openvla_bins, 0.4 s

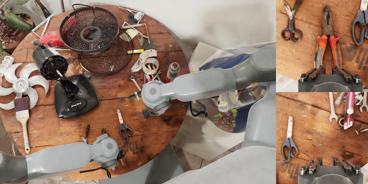R 64 118 1003, 0 36 93, 91 -39 15, 26. L -108 316 1005, 0 37 93, 92 -37 15, 16. Camera 1075, 0 -37 -93

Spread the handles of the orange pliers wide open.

128 128 128 128 128 128 72 128 130 133 128 128 128 44
